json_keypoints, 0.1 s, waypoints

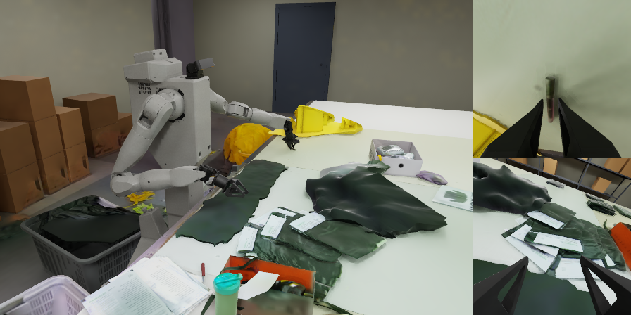R 442 -228 154, 93 4 -36, 14 -96 25, 89. L 430 929 16, 16 28 -95, -69 -66 -31, 25. Camera 928 -1651 881, -32 88 -34, 94 34 0
{"right": {"points": [330.3, -232.9, 197.2, 434.4, -175.8, 140.2, 449.5, -280.1, 166.9]}, "left": {"points": [411.1, 894.6, 129.9, 414.7, 914.0, 9.4, 445.6, 943.6, 23.5]}}

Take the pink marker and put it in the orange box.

{"right": {"points": [330.3, -232.9, 197.2, 437.4, -196.2, 145.4, 446.6, -259.7, 161.7]}, "left": {"points": [410.2, 894.5, 127.7, 423.2, 922.1, 11.2, 436.9, 935.2, 17.6]}}
